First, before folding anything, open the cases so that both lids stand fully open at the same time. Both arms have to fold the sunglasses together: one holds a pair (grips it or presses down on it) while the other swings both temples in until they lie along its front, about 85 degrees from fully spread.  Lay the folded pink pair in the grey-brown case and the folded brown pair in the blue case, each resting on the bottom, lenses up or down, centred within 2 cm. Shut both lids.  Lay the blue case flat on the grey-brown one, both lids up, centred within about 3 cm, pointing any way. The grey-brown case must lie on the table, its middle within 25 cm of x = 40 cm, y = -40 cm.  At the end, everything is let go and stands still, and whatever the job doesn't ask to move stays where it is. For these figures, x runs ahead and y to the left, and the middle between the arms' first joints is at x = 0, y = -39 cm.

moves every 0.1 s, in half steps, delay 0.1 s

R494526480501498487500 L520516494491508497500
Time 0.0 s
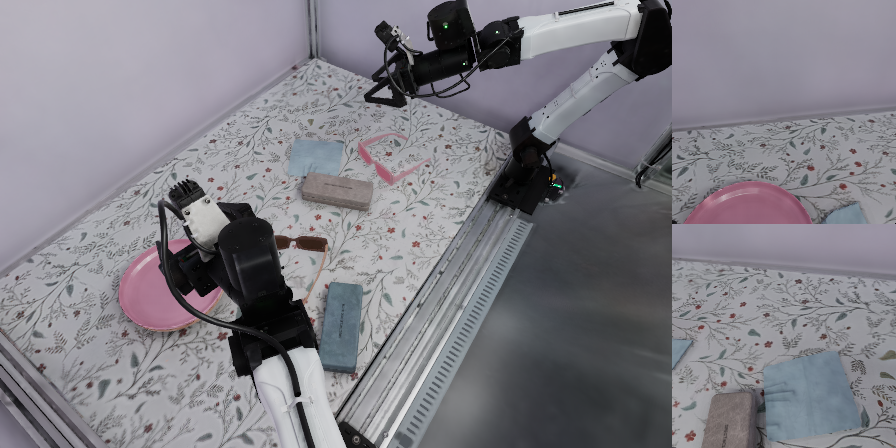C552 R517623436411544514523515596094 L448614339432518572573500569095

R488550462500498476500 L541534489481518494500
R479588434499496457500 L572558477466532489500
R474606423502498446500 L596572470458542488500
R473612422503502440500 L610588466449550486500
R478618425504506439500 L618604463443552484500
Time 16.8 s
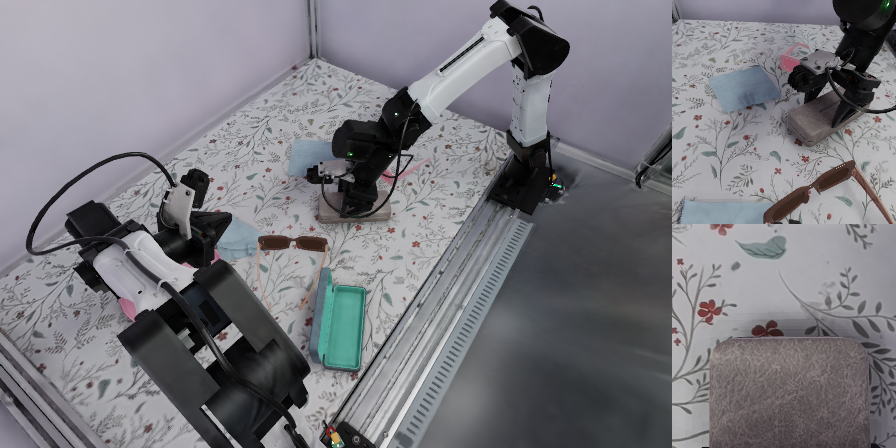C552 R505672397457590498489498599066 L455631357554533578583499444002

R564472427491418511490
R548476436492430513490
R524488447492452513490
R509498457491468511490
R516506460489478502490
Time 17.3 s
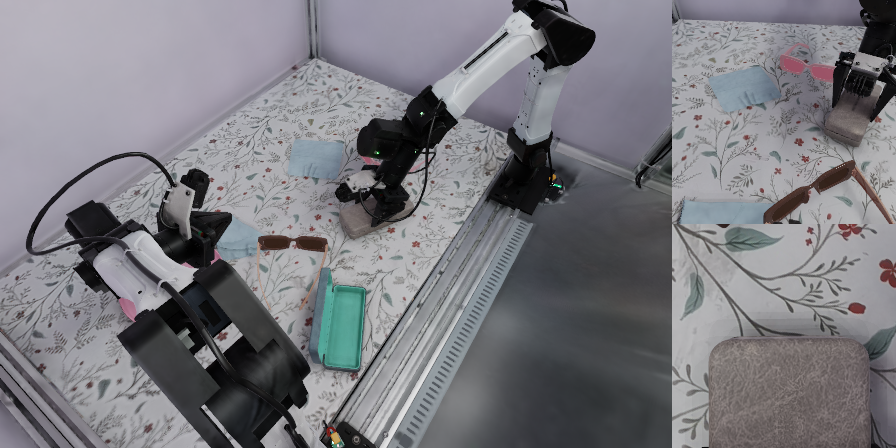C552 R517672390460590480453498588066 L455631357554533578583499444002

R527516462489484495490
R559538459487484477490
R592558454486482461490
R613568449483482451490
R635578446479480441490
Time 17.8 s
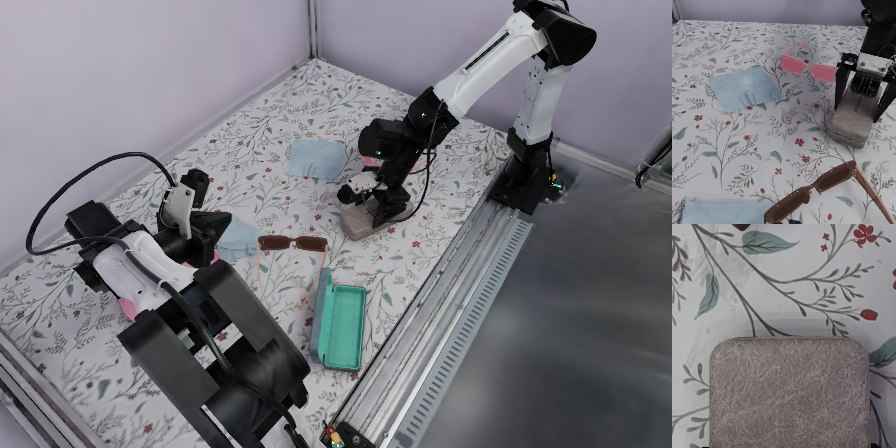C552 R517672390460589479451499587066 L455631357554533578583499444002

R632568441473480439490
R635564439466482433490
R634556437456484428490
R636550436447484422490
R636546436441486417490
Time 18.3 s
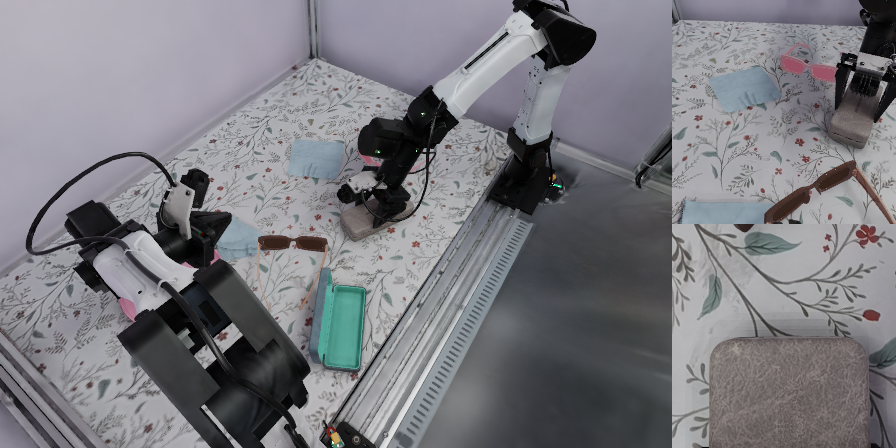C552 R517672390461589476450502587066 L455631357554533578583499444002

R636544436438488414490
R628540436438488416490
R621536439440488420490
R609532443442490426490
R596528446444490432490
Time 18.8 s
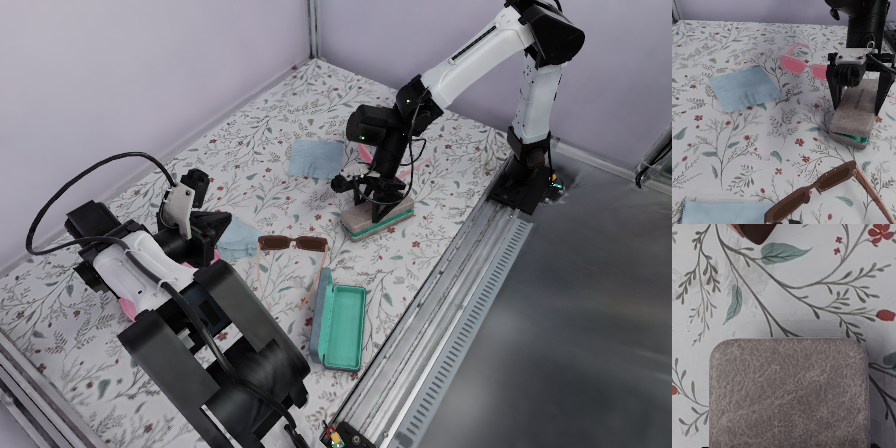C552 R517670390471585457453527584066 L455631357554533578583499444002

R585524451448490439490
R576520455450490445490
R567516459452490448490
R556512464456490453490
R546508468456492457490
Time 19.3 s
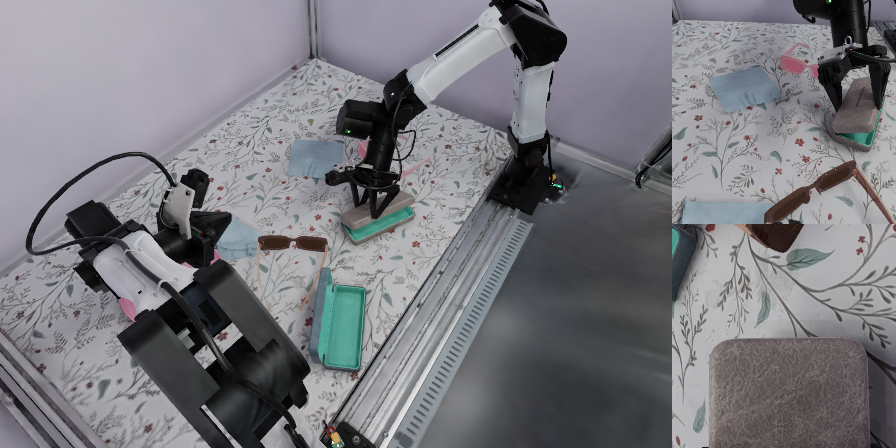C552 R517668389481577438457550575066 L455631357554533578583499444002

R540506473458492461490
R533502477459494465490
R530500480460494467490
R525496483459494468490
R521492485459494468490
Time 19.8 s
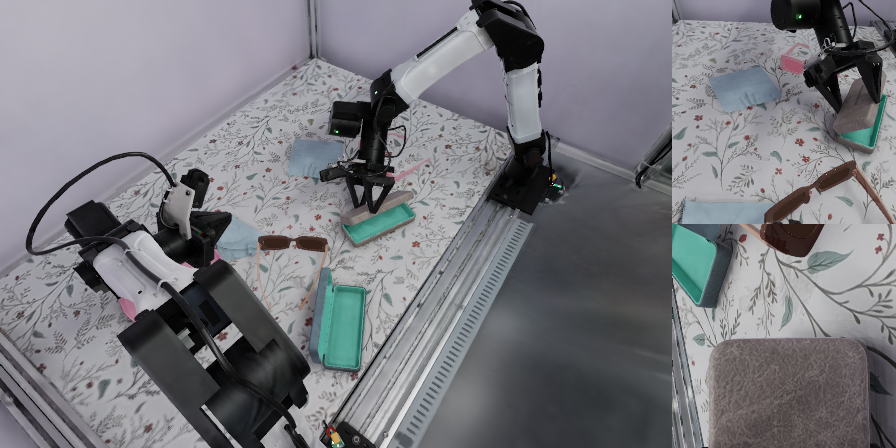C552 R516666389489564424463568563066 L455631357554533578583499444002

R517490489458494471490
R512488492459496472490
R505492494464496476490
R501494494470498482490
R497494495480498489490
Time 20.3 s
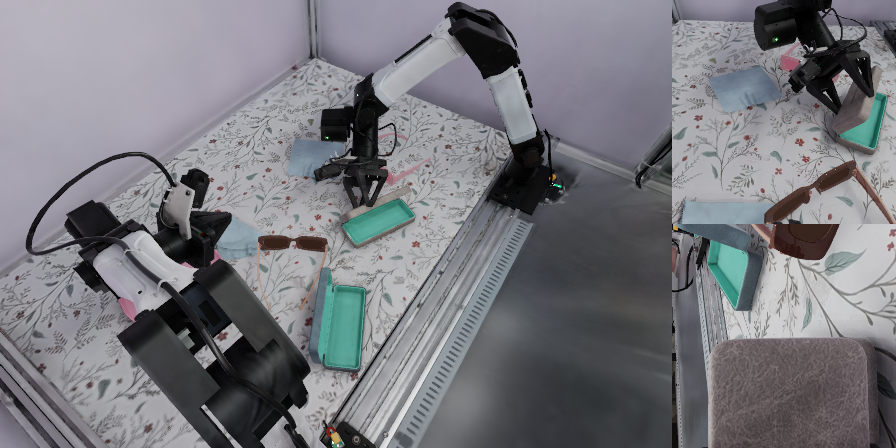C552 R515665390497548412472584547066 L455631357554533578583499444002

R495492496489500495490
R495494496
R497494495
R497494492
R497494492
R497494492
R497494492
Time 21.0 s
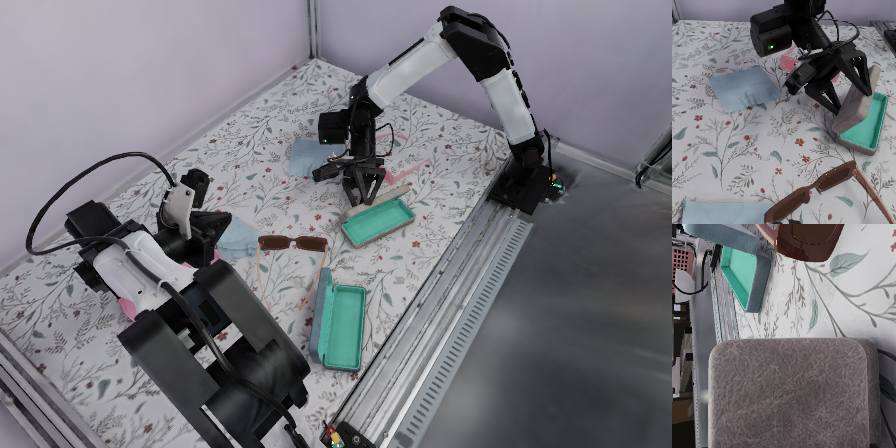C552 R514665391498544410474587543066 L455631357554533578583499444002

R497494492
R498494494
R498494497
R499494498
R499494498
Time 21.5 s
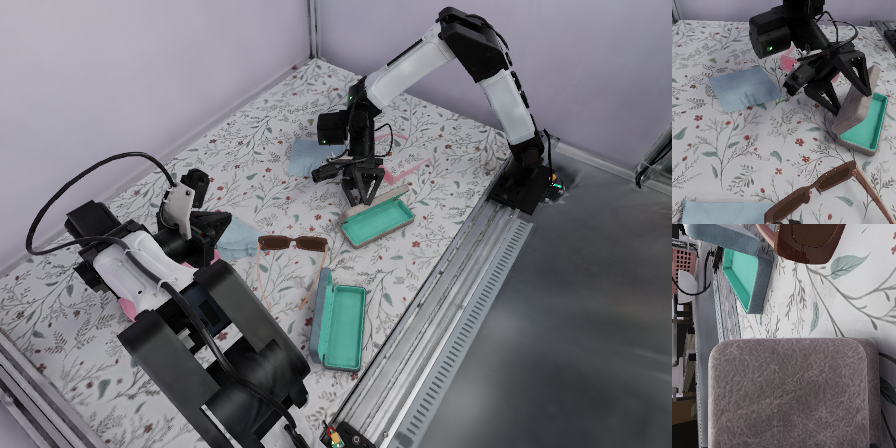C552 R514665390498543410475587542066 L455631357554533578583499444002

R499494498
R499496498
R499496498
R499496498
R499496498
R499496498
R499496498
R501496497
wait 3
R502496499500500500527
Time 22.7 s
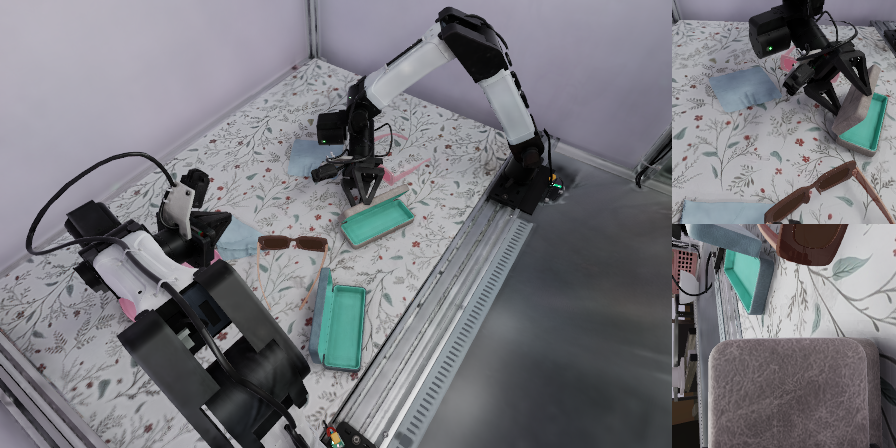C552 R514665390498542409475588541066 L455631357554533578583499444002

R500494500500500500527
R502492499500500500523
R500492500
R489486520
R479482536
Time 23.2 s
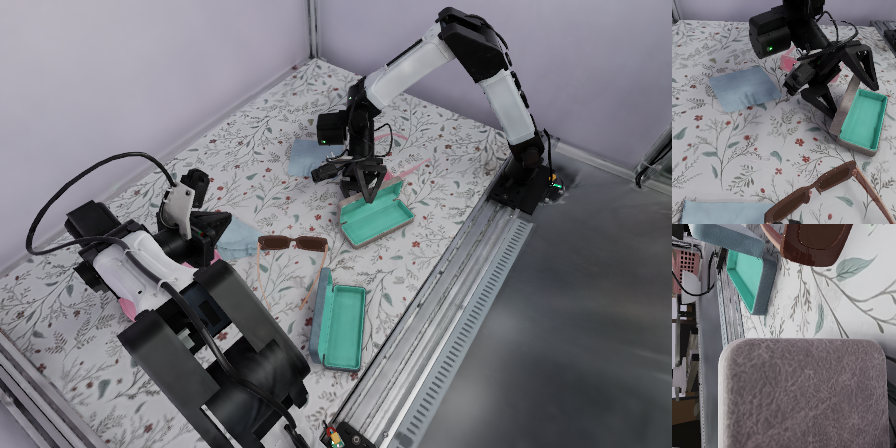C552 R514664390498542409475588541092 L455631357554533578583499444002

R479478551509508496500
R493486561518516488500
R516490569535530473500
R525484572550542466500
R534472574562550463500
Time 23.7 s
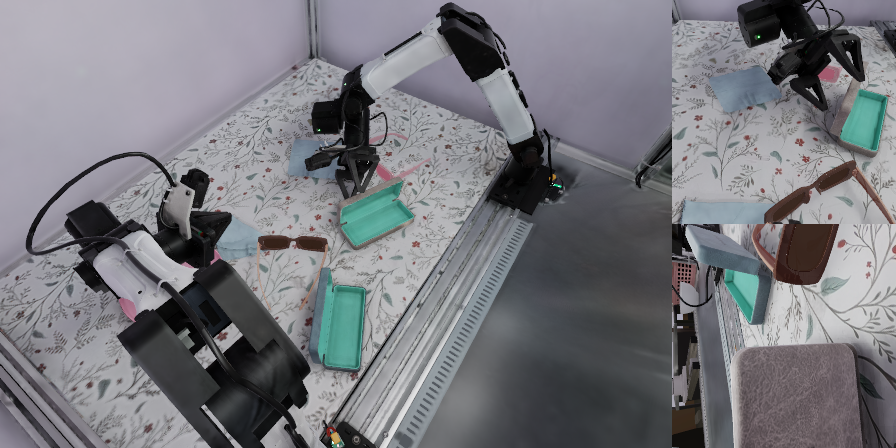C552 R511661396495546412482587546092 L455631357554533578583499444002

R525468580567556464500
R523484586571560461495
R526504591570564457495
R532522592570566454488
R538524591572566453491
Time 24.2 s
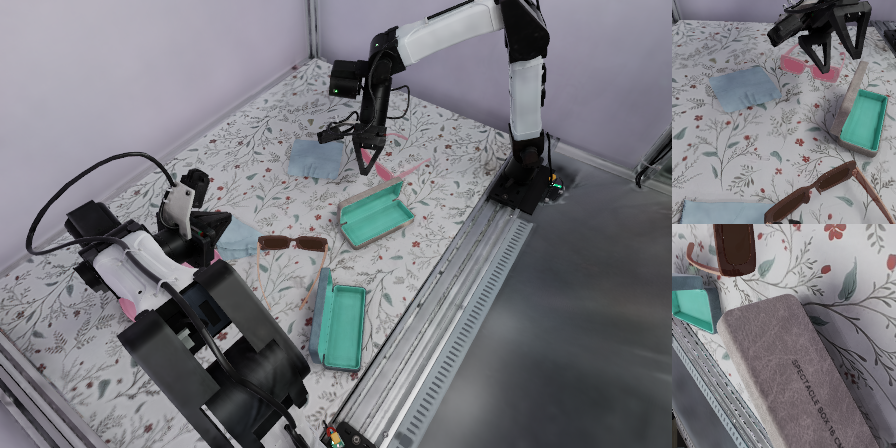C552 R515653405485574434514567573086 L455631357554533578583499444002

R542526590572564453485
R547526589573564455490
R545524590574564456485
R540518594577564460490
R533512591571558466484
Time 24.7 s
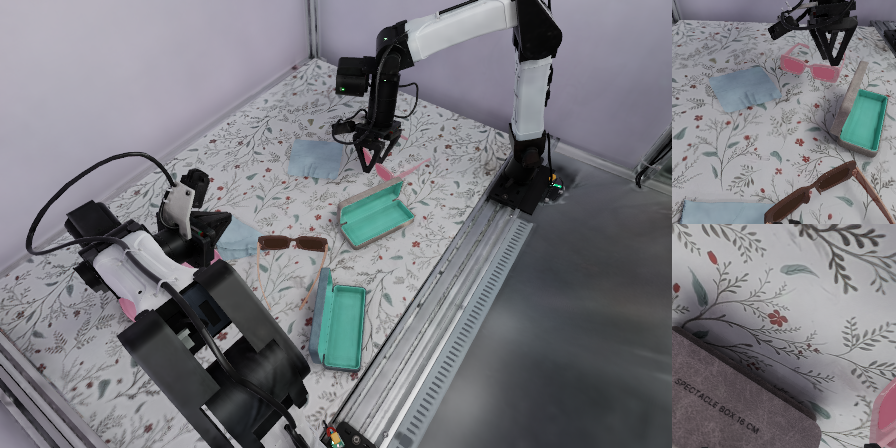C552 R521658415493595468553531579064 L455631357554533578583499444002

R530512586566552469490
R529516575555544474467
R528518566547536477473
R522512553538524484483
R513504544529516490500
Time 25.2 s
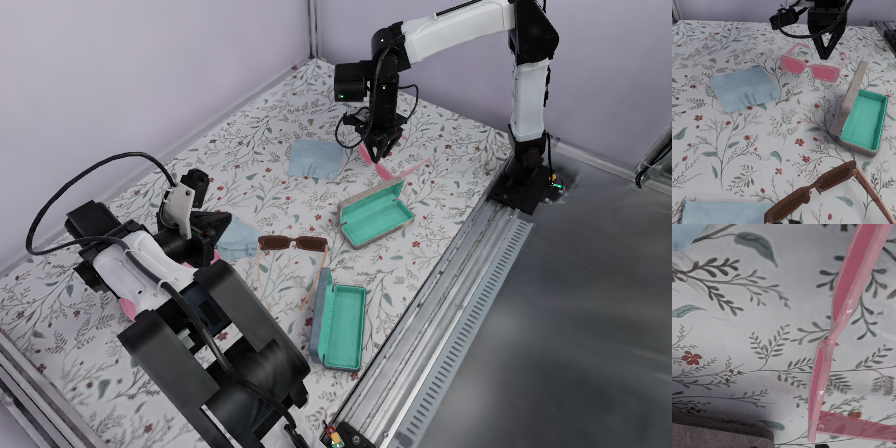C552 R524660423503600493573502568025 L455631357554533578583499444002

R509502538524510493500
R508502533521506495500
R507502532518504495500
R508502529518504495500
R506502527517504496500
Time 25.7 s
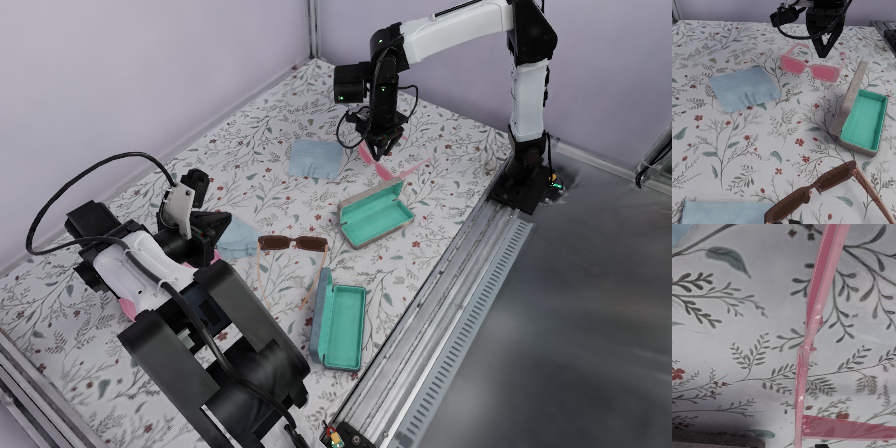C552 R525660425505600498576497565025 L455631357554533578583499444002

R503502522513502498500
R501500516509502499500
R501500509
R501500504
hold
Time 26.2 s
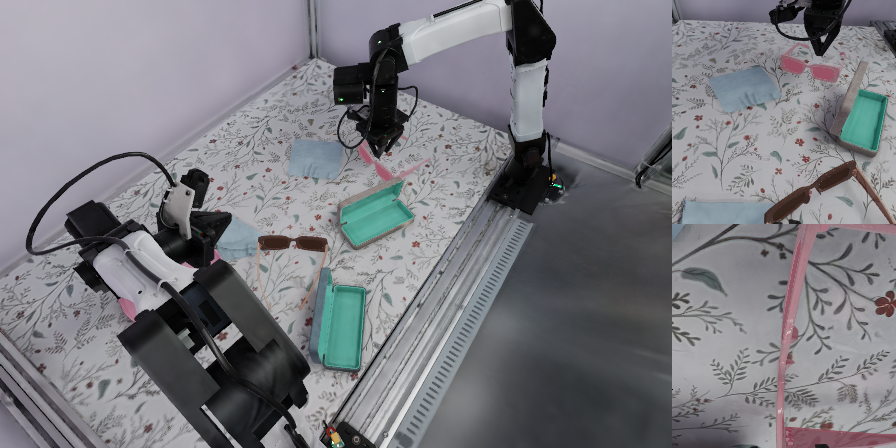C552 R526660428507600505577492564025 L455631357554533578583499444002

hold
hold
R504518492 L505512507
R509536484498502501500 L508524512
R512550482498504501500 L510530515
R514556481 L508528519
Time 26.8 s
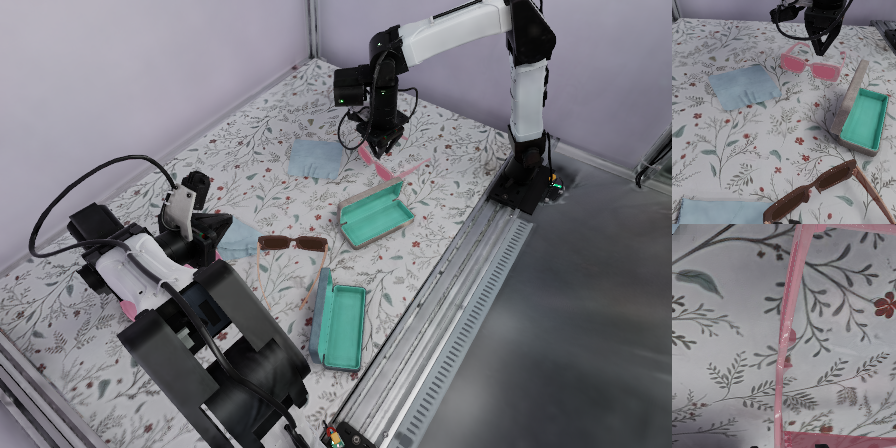C552 R527662427508600505577491563025 L456633357554533578583498444002

R504546485 L503518515
R498540489499502506500 L496512512
R495528493 L493510507
R497520492 L495510506
R500516493 L496510505
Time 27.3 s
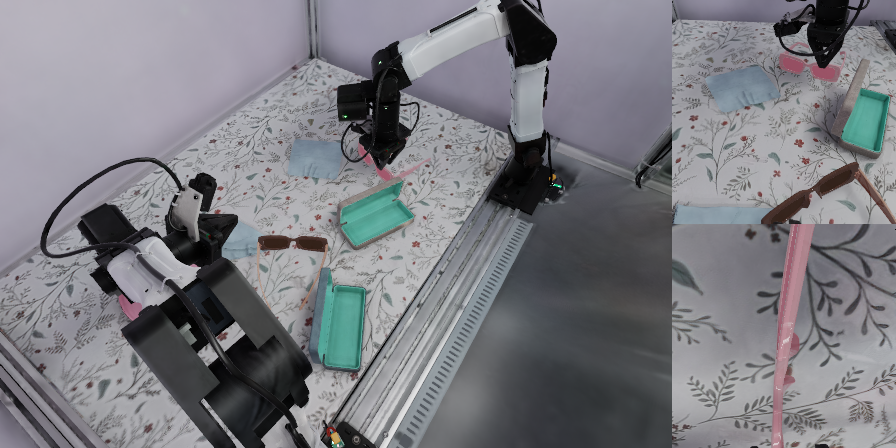C552 R528669426507600505578491562025 L457634359554532578583499444002

R503514493 L498510504
R504514495 L498510504
R507512495 L498510501
R507510495497500499476 L498510501
R502506496497500499476 L500508500
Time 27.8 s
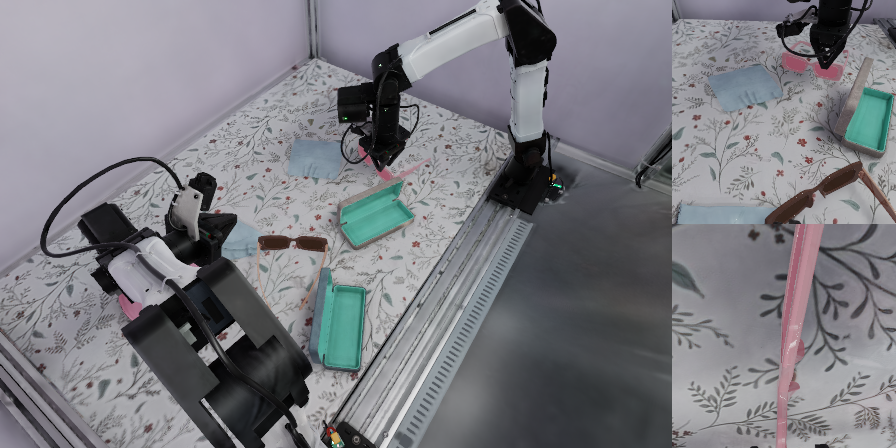C552 R528670426507600505578491562018 L457635359553532578583500444002

R498502497498500501488 L500506500
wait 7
R502490499
R502480499
R492448496501492504498
R482416491500486510498
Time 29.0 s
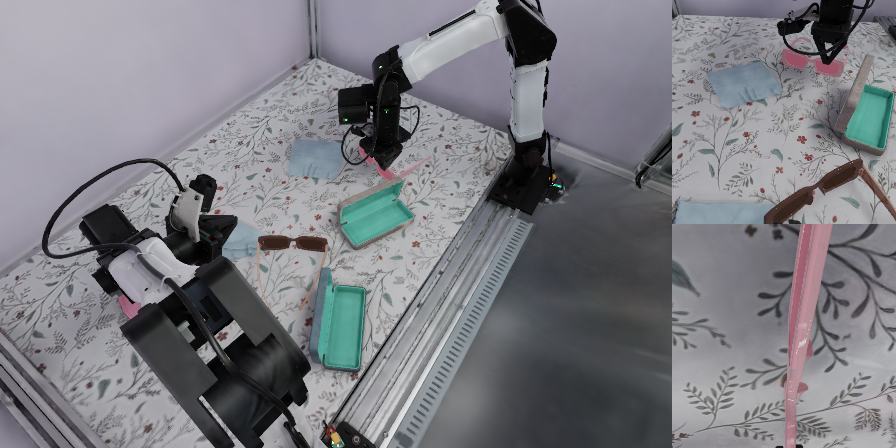C552 R528670426507600505578491562003 L457636359553533578583499444002

R456404479499458527498
R440402473500432546498
R430410465501410558498
R415416461502398567498
R402424460503394571498
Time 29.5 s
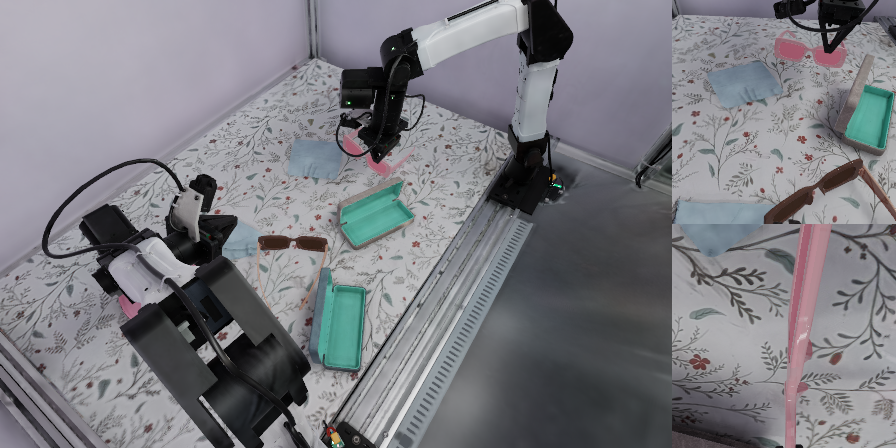C552 R522659420490599502558504581003 L457636359553533578583499444002

R396430457504390573498
R392428455504390577498
R388420453502388581498
R387416449502388584498
R385414453499388588498
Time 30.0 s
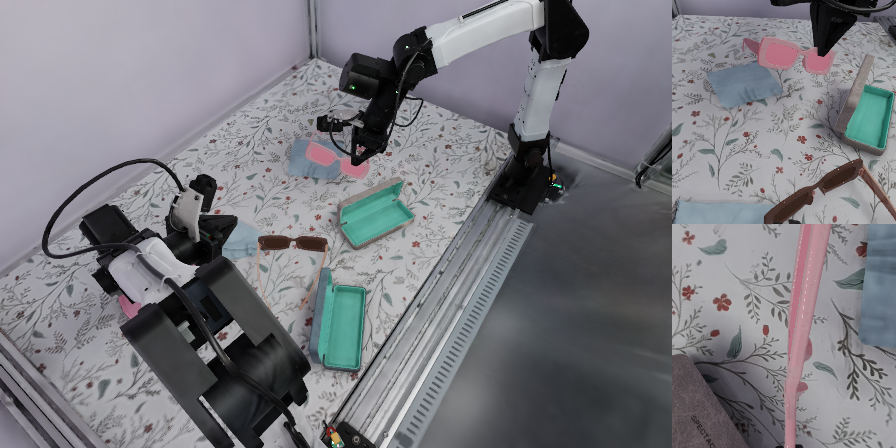C552 R508653411460590483497517598003 L457636359553533578583499444002

R387424456509394591498
R390438456518400594498
R395446456531412602498
R401448459540420608498
R404450462545428615498
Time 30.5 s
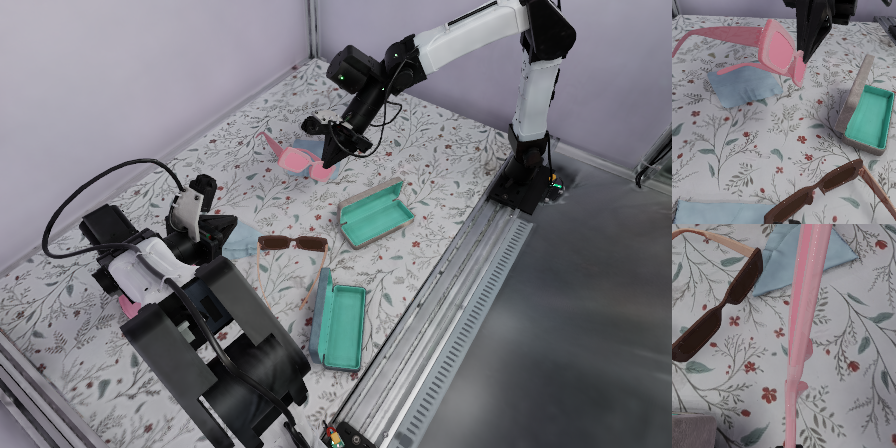C552 R493648404442570458440499580003 L457636359553533578583499444002

R400448460548430620498
R400450460549432621498
R405450453550432623498
R410446453550432626498
R413442451550432626498
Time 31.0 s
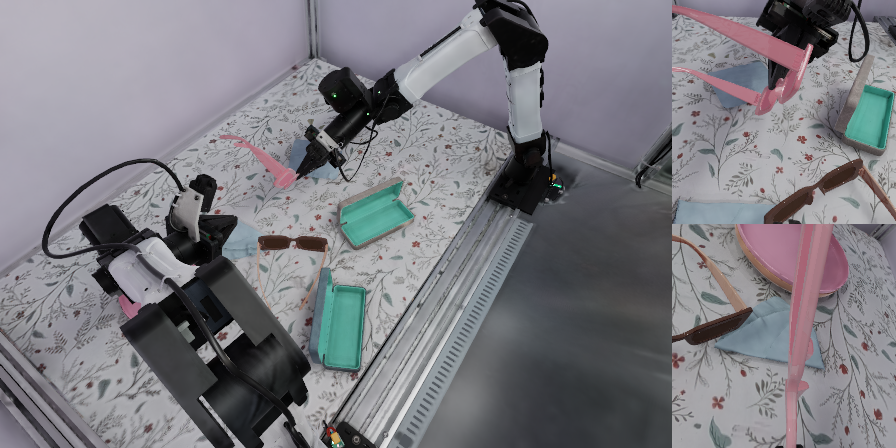C552 R478652399429546446430446547003 L457636359553533578583499444002

R413432451549432629498
R414420452547432633498
R426418456545436626498
R437428461541442617498
R460438469534454593498
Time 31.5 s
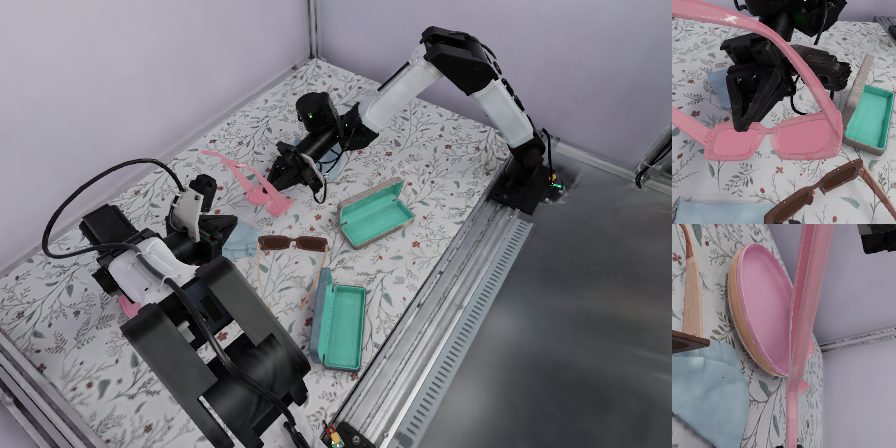C552 R462654390435519427465407506003 L457636359553533578583499444002

R474444479526466574498
R490452490518478551498
R495454496510488536498
R496460501506494527498
R493464505503496522498
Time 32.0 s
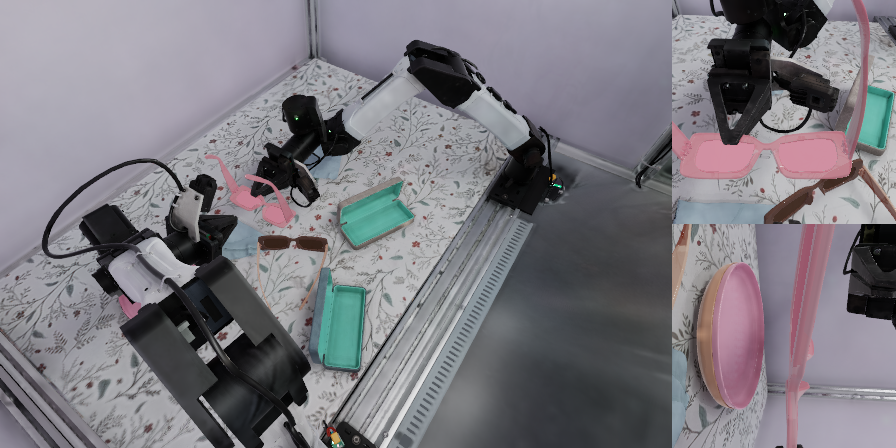C552 R458651386444511418494401492003 L457636359553533578583499444002

R492464506502498518498
R492466506502498518498
R492470506503498515498
R495478506501500512498
R496488508
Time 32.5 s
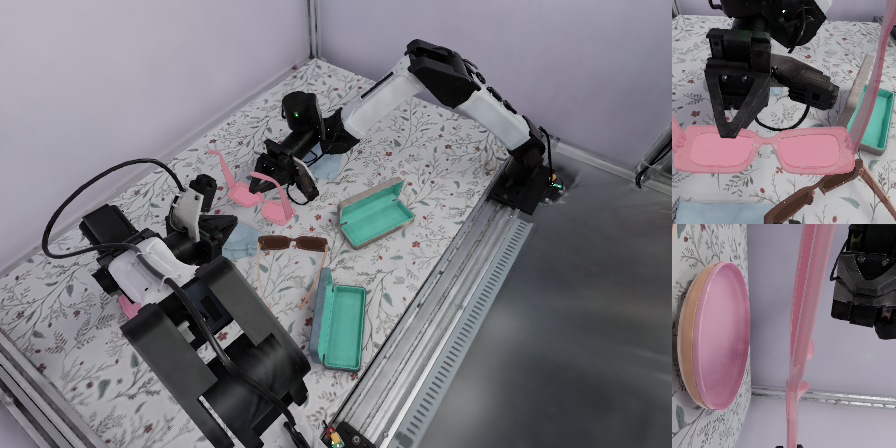C552 R457647386445508417501400490003 L457636359553533578583499444002

R498498508
R498502508
R498504508
R499504506
R499504503
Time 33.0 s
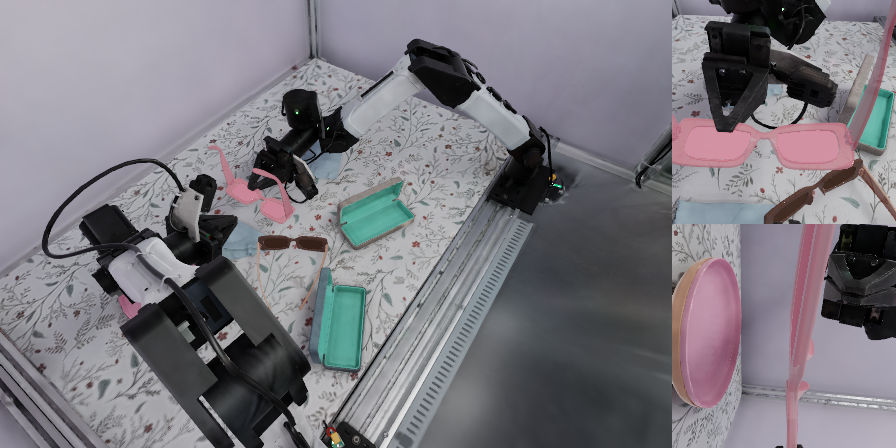C552 R457646386445506417504401490003 L457636359553533578583499444002

R500504500
R500504500
R500504500
R500504500
R500504500
hold
R500504500
R500504500
hold
R500504500
hold
L534490501501502502500
L568480500
L608468499
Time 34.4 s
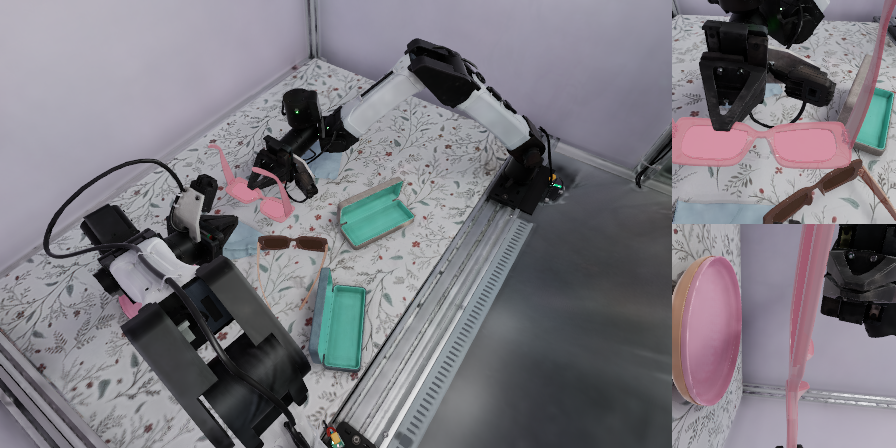C552 R457646386445506417504401490003 L459637359554533577582497443002

L625444502503500508500
L605434530506494513500
L580442557506490513500
L507464578503486508500
L447480585501484504500
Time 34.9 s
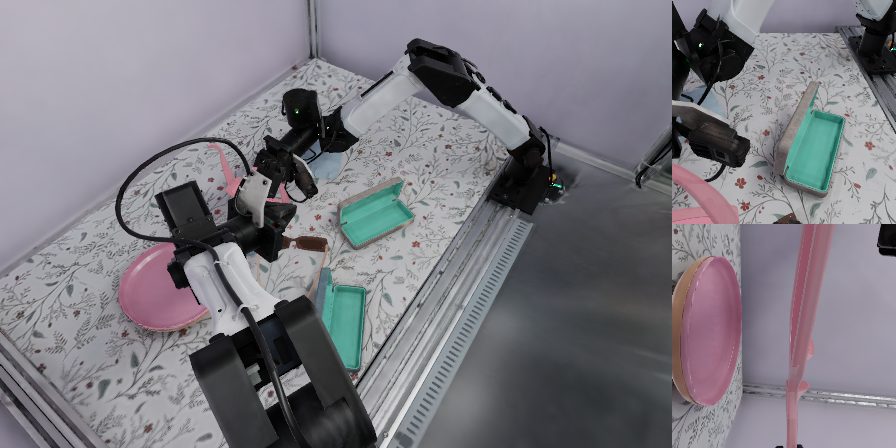C552 R457646386445506417504401490003 L484630362560533573577499437002

L402498587501482504500
L388514584503484505500
L413532560502488506500
L432538546505492507500
L454524532508496509500
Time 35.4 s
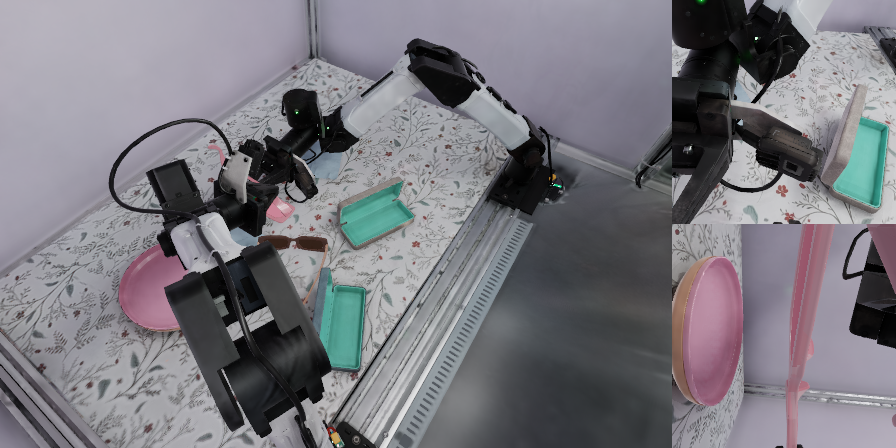C552 R457646386445506417503400490003 L472635375557535575581494441002

L462508526511496512500
L442478508513496513500
L419458492513498513500
L390446502512498511500
L378448516507498507500
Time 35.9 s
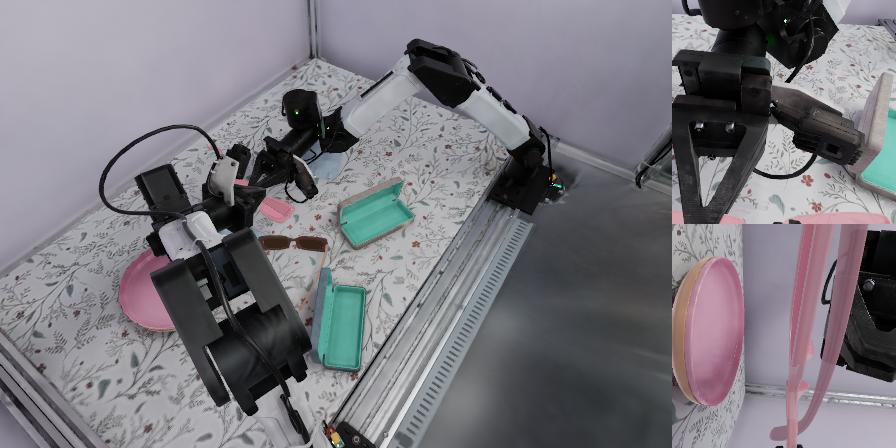C552 R457647386445507417503400490003 L464637378554534577582497443002

L386462539
L399472550
L455476555495504496500
L504476555495504496500
L558482511494502495500
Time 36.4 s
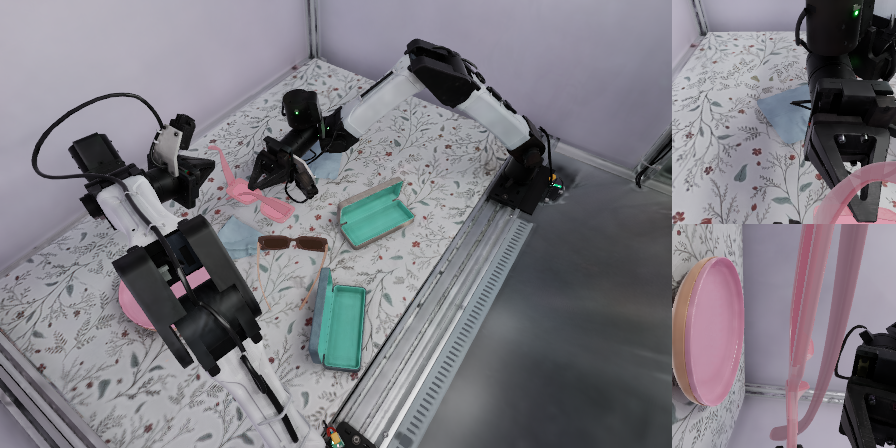C552 R457647386445507417503400490003 L443631389552533578583503444002

L584480481
L588500459
L575492451506494508500
L549488469513494513500
L533502485515494514500
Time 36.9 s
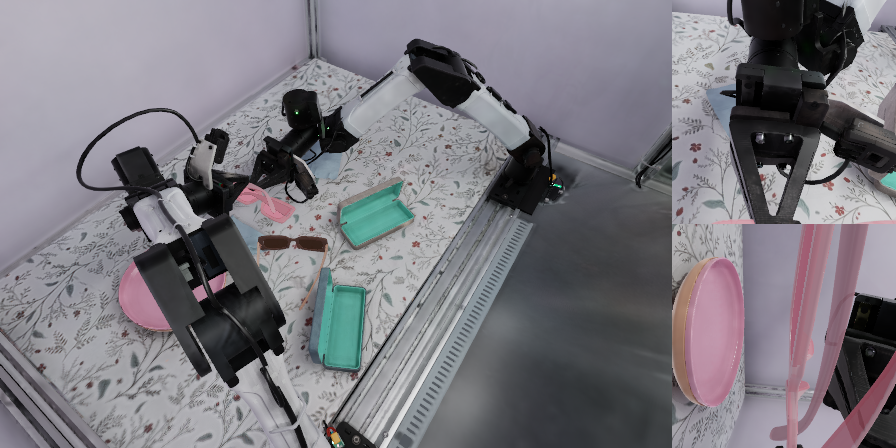C552 R457647386445507417503400490003 L460636383558535574580492441002

L513504498512494514500
L503502501509492513500
L495482503509492513500
L492474506509492513500
L491472504508492512500
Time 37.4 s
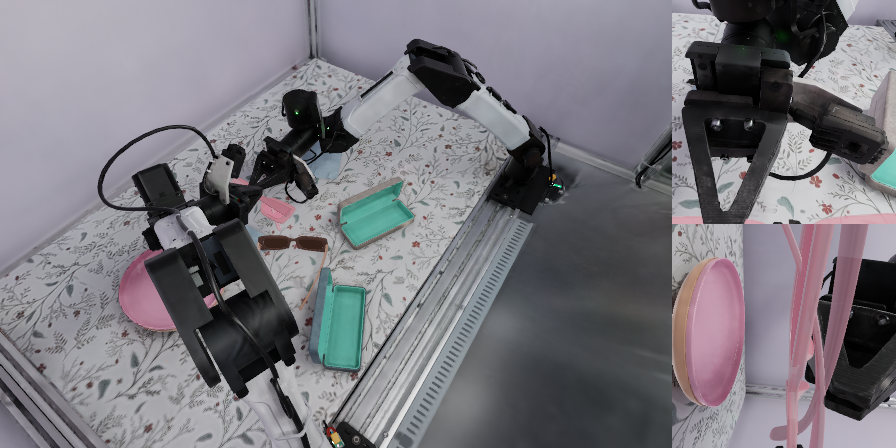C552 R457647386445507417503400490003 L464641381557534575580495441002

L492474503507494510500
L493474500506494508500
L493474500506494508500
L494474502506494508500
L496480501505496507500
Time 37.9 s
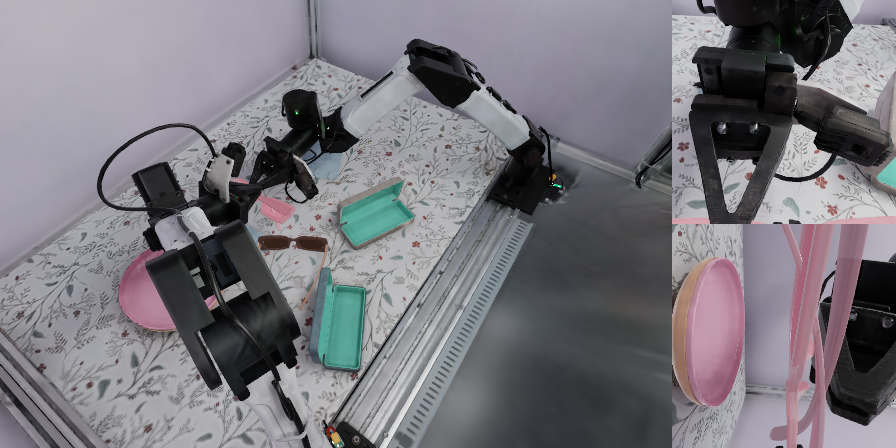C552 R457647386445507417503400490003 L464640381555534576581497442002

L497490502
hold
L500508500
L502508499
L502508499
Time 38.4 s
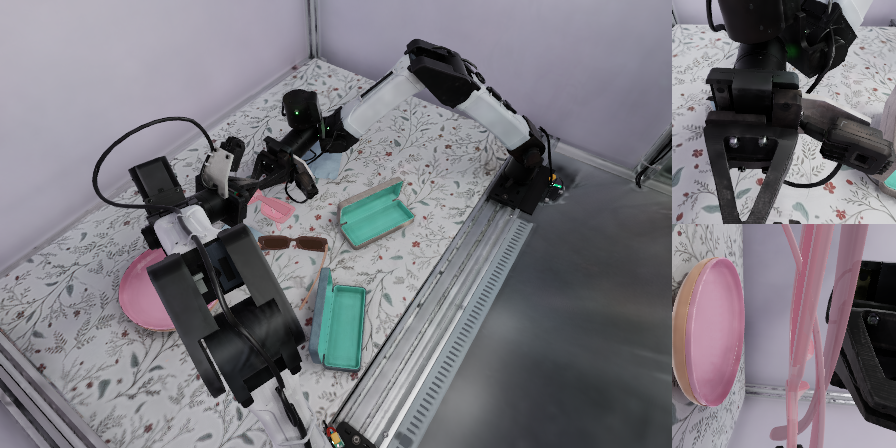C552 R457647386445506417503400490003 L463637382553534578582501443002

L502506499
L500506500
L500504500
L500504500
L500504500
L500504500
L500504500
L500504500
L500504500
L500504500
L500504500
L500504500
L493498483
L483492465
L474482440
L466470422
R517500500500514493498 L476466434
R536500500500530486498 L496462455507504503500
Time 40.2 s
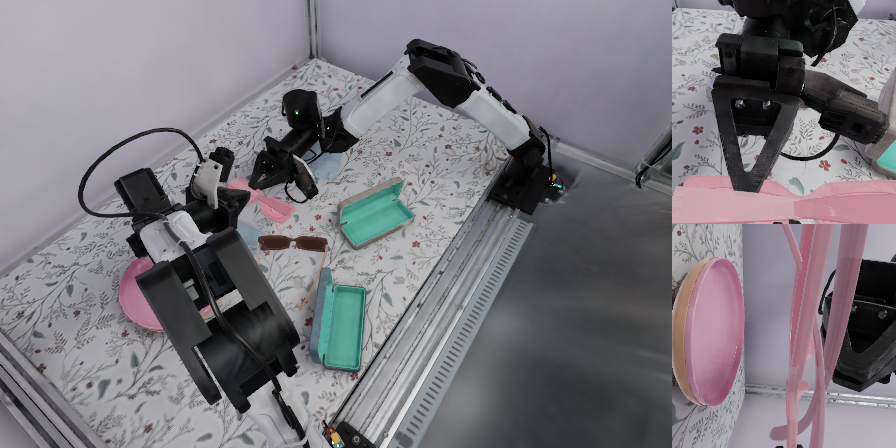C552 R457647386445507417503400490003 L458639375552536577583497445002

R562496499500552476498 L513466477509508503500
R569462499501566477498 L517472486508508502500
R571434490502576482498 L515474490508506502500
R568432492503582483498 L513474491508506502500
R568456507503588476498 L512476492507504503500
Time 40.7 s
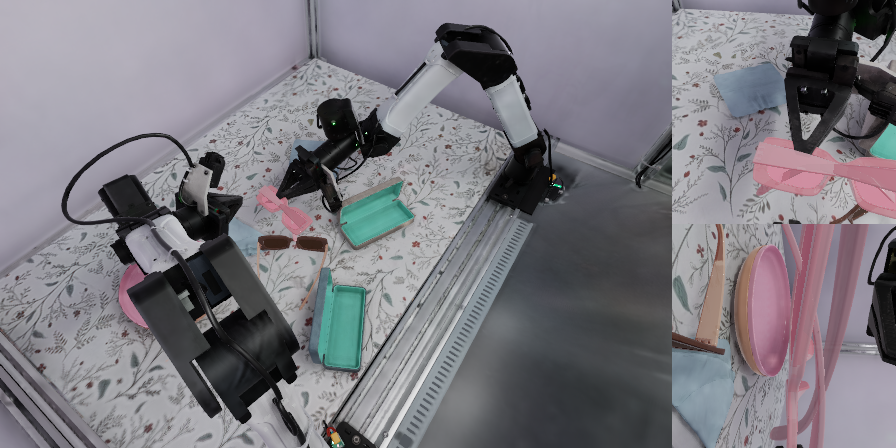C552 R472651386425522437480403490003 L457637372553536577583498444002

R570482520502592467498 L508480494506502501500
R575498531501594463498 L505492497
R580506535502596460498 L502502499
R588508537502598460498 L498506501
R595512539503598459498 L495504503
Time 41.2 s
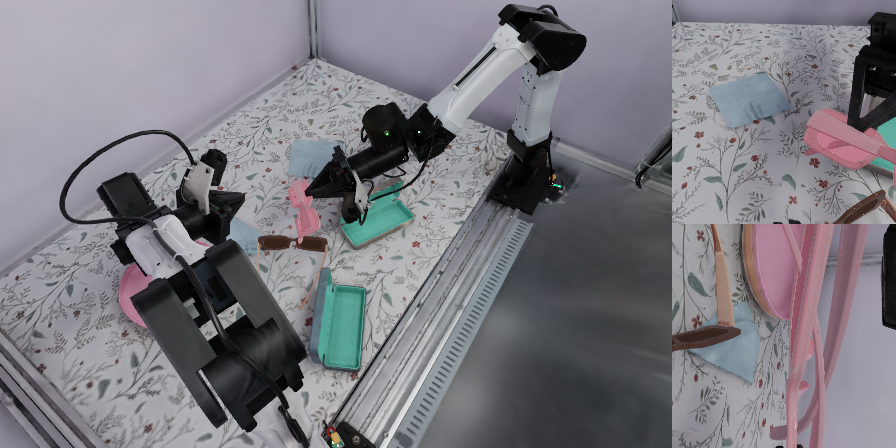C552 R487646382410538478460408502003 L459634370554534577582500443002

R599512541503598459498 L495502503
R599498541504600461498 L495502503
R603490544504600463498 L495502503
R613494544508600463498 L495502503
R622518547512598458498 L497504502
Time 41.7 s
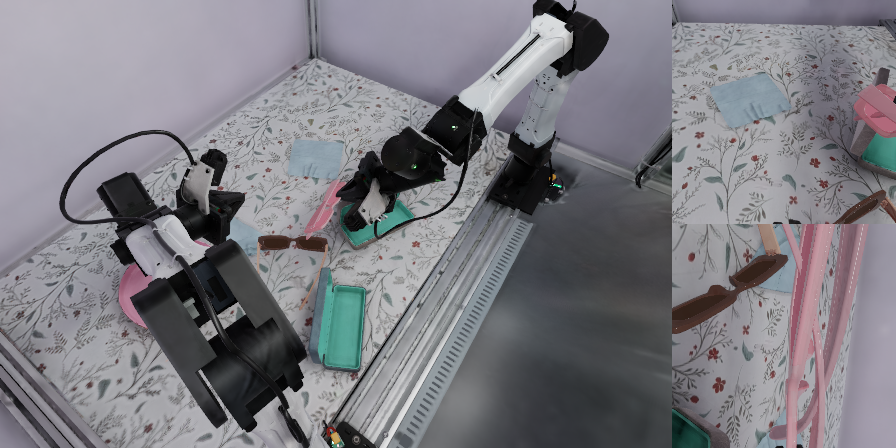C552 R502644381422559520447420528003 L458634370554533577582500443002

R633536552517596450498 L497504502
R643542553523588460498 L498504501
R649534551528580471498 L498504501
R643536545538556491498 L498504501
R628536541546534510498 L498504501
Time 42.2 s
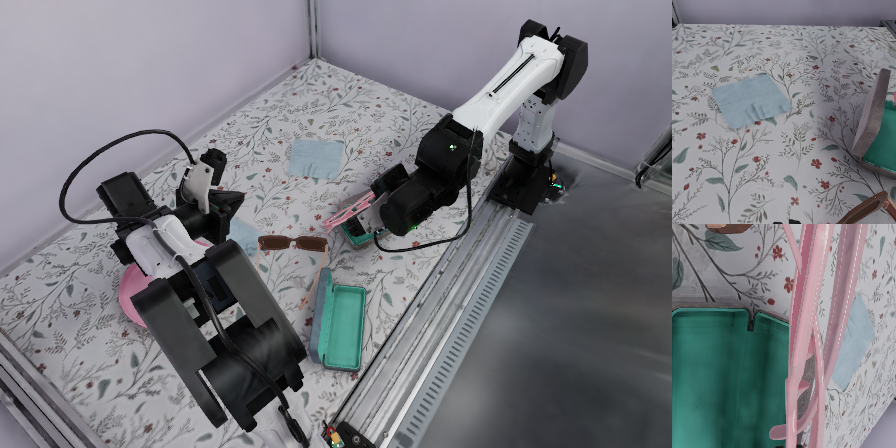C552 R521651381454572551450431553003 L458633371554533578582501443002

R595526537544518518498 L498504501
R566520532538510520498 L498504501
R533504526529506517498 L498504501
R514492524522502511498 L498504501
R506484523521500505498
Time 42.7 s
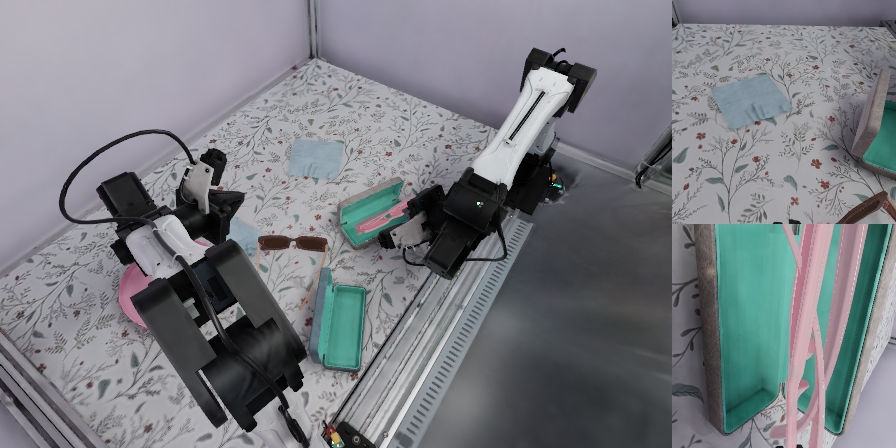C552 R536659382457562565461422548003 L458633371554533578582500443002

R506484523521496503498
R507486522522496500498
R507486522521496498498
R506488520519496496498
R506492515515498497498
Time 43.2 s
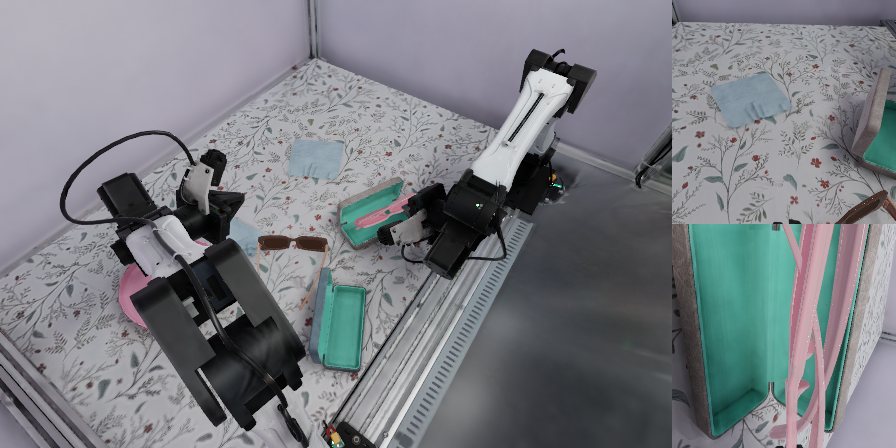C552 R536657384455558568464419546003 L458634371554533577582500443002

R505496511511498498498
R503498505
hold
hold
R499502496
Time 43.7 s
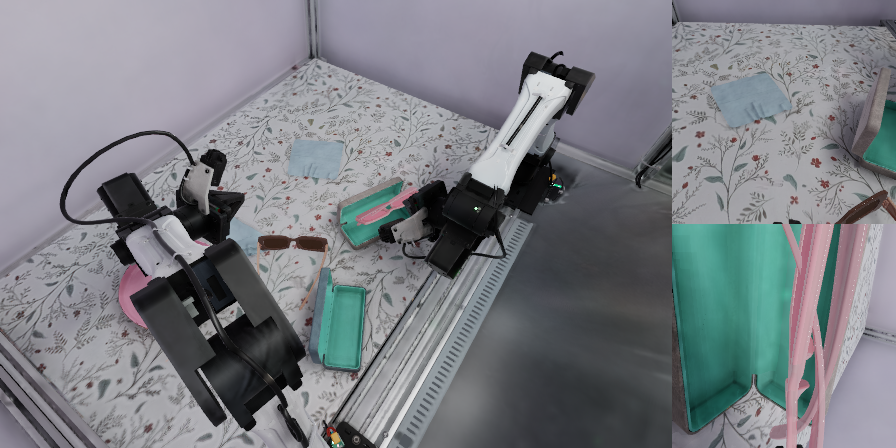C552 R536656386455554571463416540003 L458634371554533577582500443002

R499502496
R499502496
R501502497
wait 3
R493524505497502499498
R487544513
R482564520499506498498
R477572523
R474562523497506499498
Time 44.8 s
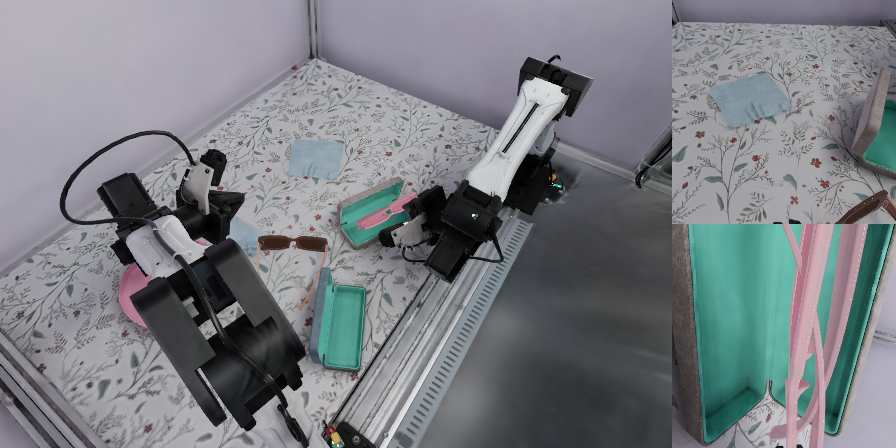C552 R536662387456554571462416540003 L458634371554533577582500443002

R476550521
R479536515
R481532511
R486524512
R488516511
